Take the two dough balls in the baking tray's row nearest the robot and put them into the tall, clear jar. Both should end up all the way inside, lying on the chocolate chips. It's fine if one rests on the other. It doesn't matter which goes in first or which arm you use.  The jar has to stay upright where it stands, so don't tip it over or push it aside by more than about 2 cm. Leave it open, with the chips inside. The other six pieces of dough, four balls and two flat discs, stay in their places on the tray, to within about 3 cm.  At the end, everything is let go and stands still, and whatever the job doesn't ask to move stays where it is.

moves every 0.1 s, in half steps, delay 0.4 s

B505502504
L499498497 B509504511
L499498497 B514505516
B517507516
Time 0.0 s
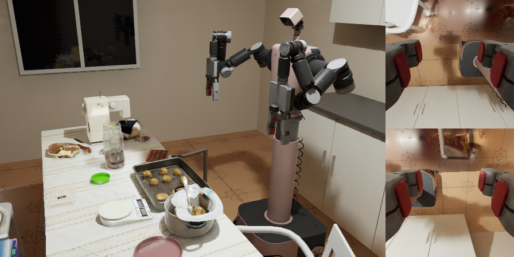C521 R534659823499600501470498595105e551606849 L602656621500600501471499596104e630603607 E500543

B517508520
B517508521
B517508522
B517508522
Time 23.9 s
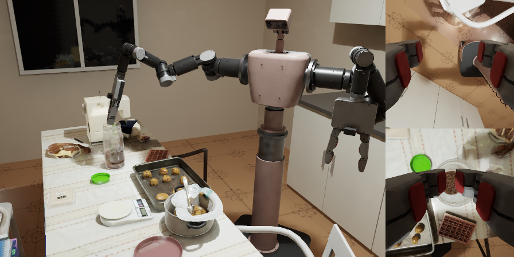C521 R387661689473596493474499597023e457591727 L653656550500600501417499556106e683603557 E500543

hold
hold
hold
hold
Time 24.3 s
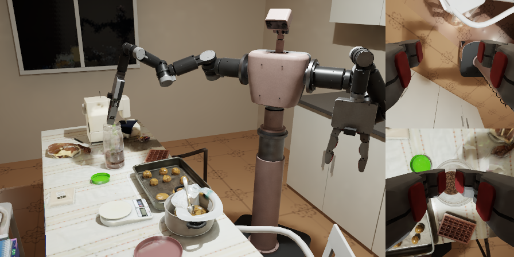C521 R386661689472596493474499597021e457591727 L653656550500600501417499556106e683603557 E500543

hold
hold
hold
hold
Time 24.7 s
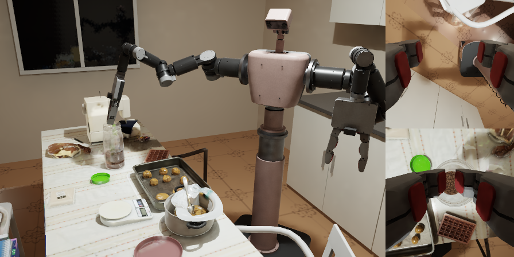C521 R386661689472596493475499597021e457591727 L653656550500600501417499556106e683603557 E500543

hold
R500500500500500500505
hold
hold
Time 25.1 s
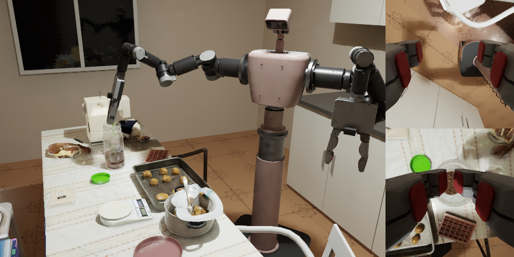C521 R386661689472596493475499597019e457591727 L653656550500600501417499556106e683603557 E500543

hold
hold
hold
R504486500500500500540
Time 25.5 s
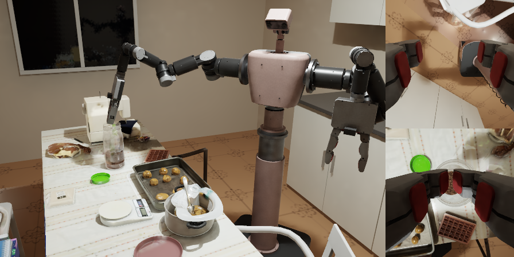C521 R386661689472596493475499597020e457591727 L653656550500600501417499556106e683603557 E500543

R506470498500500500540
R525464491499500498531
R548466486499500498519
R576480478501496497507
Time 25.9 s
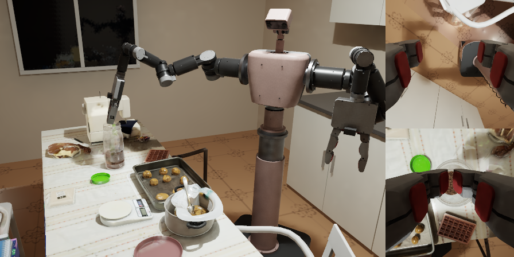C521 R386660689472596493475499597034e457591727 L653656550500600501417499556106e683603557 E500543

R597496474503494493500
R608510469502492492500
R616518467502492492506
R614532468504492491500
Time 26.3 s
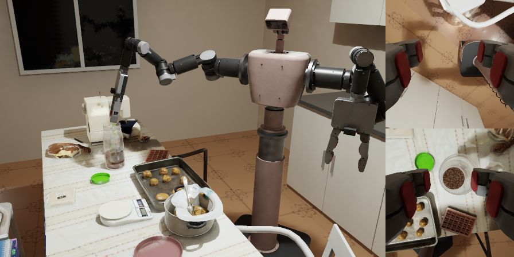C521 R394653687473596493475500597079e457590726 L652656550500600501417499556106e683603557 E500543

R610544468504492491500
R605558471504492491507
R601570472504492491500
R601574472504492491500
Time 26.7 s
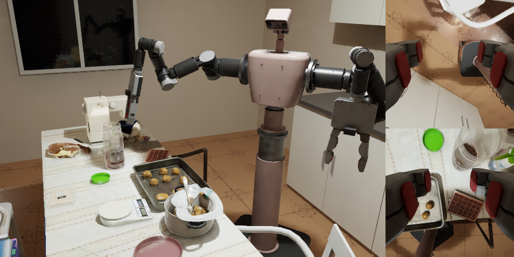C521 R418656681480598494471499596076e458598723 L652656550500600501417499556106e683603557 E500543

R601576472504492491507
R600576475502492489500e526556488
R598576476502494489500e529554489
R597576477504494491506
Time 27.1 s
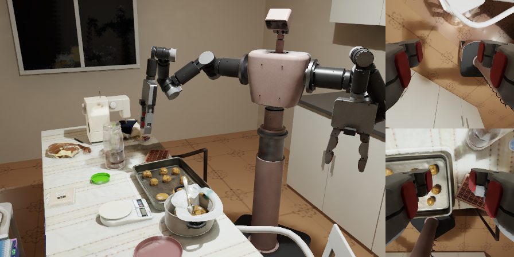C521 R440668675486599496466499594077e462610718 L652656550500600501417499556106e683603557 E500543

R600576475504492491500
R584580480504492491500
R566584484504494491506
R541578493504498495500
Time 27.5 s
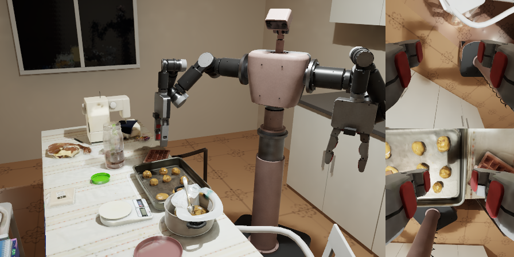C521 R460684670494600498462500592079e468623715 L652656550500600501417499556106e683603557 E500543

R523570499
R511552502500498500506
R504538502
R501520502
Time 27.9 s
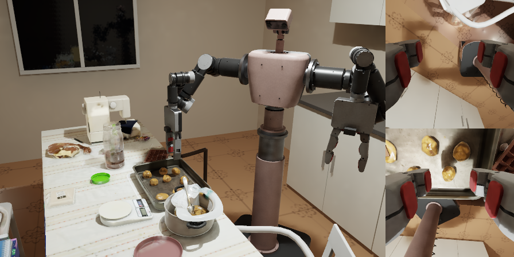C521 R476700665500600499458501591076e474633714 L652656550500600501417499556106e683603557 E500543

R500506504502502499506
hold
hold
R500500500500500500506
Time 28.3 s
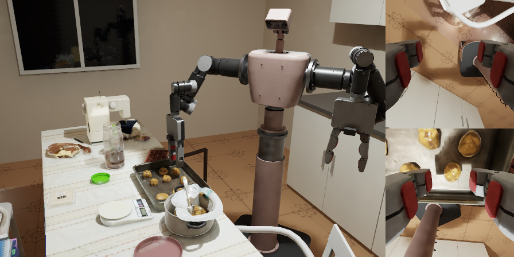C521 R479710664500600499457501590078e477637717 L652656550500600501417499556106e683603557 E500543

hold
hold
R500500500500500500506
hold
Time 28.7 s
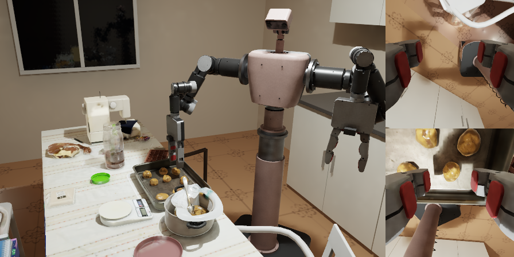C521 R479711665501600500458501591079e477637717 L652656550500600501417499556106e683603557 E500543

hold
R500500500500500500506
hold
hold
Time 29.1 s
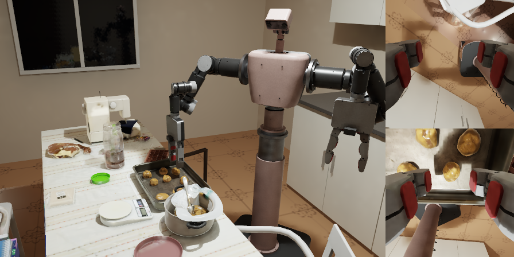C521 R479711665501600500458501591076e477637717 L652656550500600501417499556106e683603557 E500543

R500500500500500500505
hold
hold
R500500500500500500505
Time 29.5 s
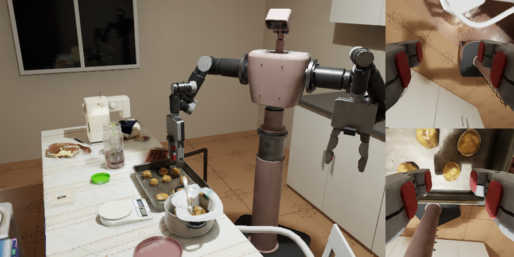C521 R479711665501600500458501591079e477637717 L652656550500600501417499556106e683603557 E500543

hold
hold
hold
hold
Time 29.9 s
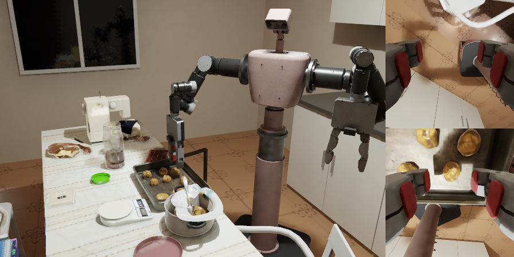C521 R479711665501600500458501591078e477637717 L652656550500600501417499556106e683603557 E500543

hold
hold
hold
hold
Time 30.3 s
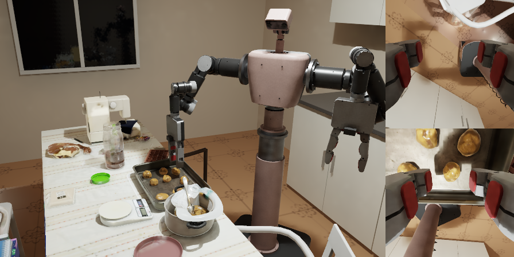C521 R479711665501600500458501591077e477637717 L652656550500600501417499556106e683603557 E500543

hold
hold
R500500500500500500505
hold
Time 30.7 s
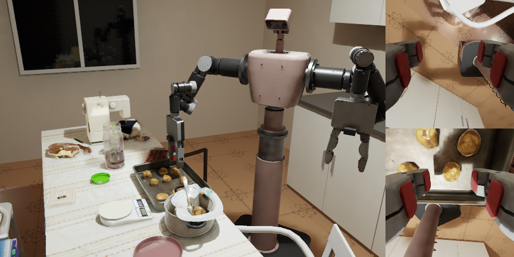C521 R479711665501600500458501591080e477637717 L652656550500600501417499556106e683603557 E500543

hold
hold
hold
hold
